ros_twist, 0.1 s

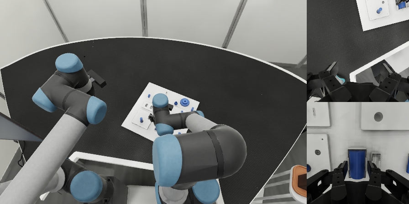R 357 -61 44, -1 0 -100, -44 -90 1, 40. L 328 246 327, 0 0 -100, -67 -75 0, 85. Camera -84 -46 1051, 52 2 -86, 2 -100 -2

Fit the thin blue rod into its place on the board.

right_twist: {linear: {x: 0.011, y: -0.003, z: 0.016}, angular: {x: 0.00, y: 0.00, z: 0.00}}
right_gripper: {position: 0.046}
left_twist: {linear: {x: 0.000, y: 0.000, z: 0.000}, angular: {x: 0.00, y: 0.00, z: 0.00}}
left_gripper: {position: 0.085}
